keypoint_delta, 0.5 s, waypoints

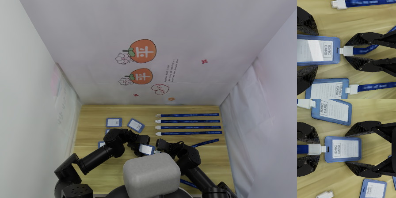R 79 1258 271, -48 87 13, 26 0 96, 25. L 0 1266 293, 48 87 -13, -26 -1 -97, 68. Camera 1279, 1 89 46, 100 -2 0

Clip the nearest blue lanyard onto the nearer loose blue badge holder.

R483501505504499513496499486 L499501501504500513497499485
